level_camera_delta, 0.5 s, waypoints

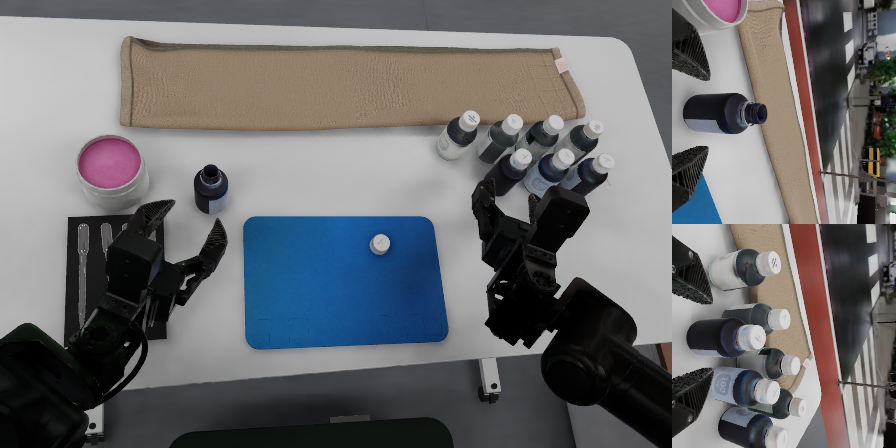R 416 772 397, 27 46 85, 95 0 -30, 60. L -50 787 328, 32 38 87, 94 0 -35, 61. Camera 855, 17 91 38, 98 -18 0

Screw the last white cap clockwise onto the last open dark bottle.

R500500500500500500501 L519523551500500500501
